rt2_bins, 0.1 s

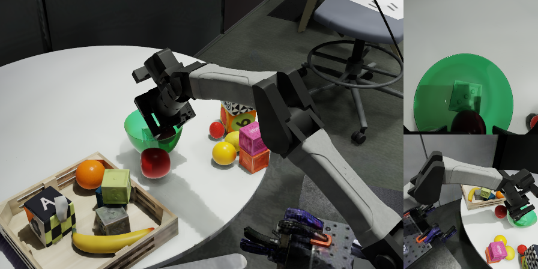R 539 -321 86, 48 -44 -76, -60 -79 8, 66. Camera 165 562 822, 24 -75 -62, -95 -30 0

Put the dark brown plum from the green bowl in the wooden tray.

0 128 127 126 128 128 128 28
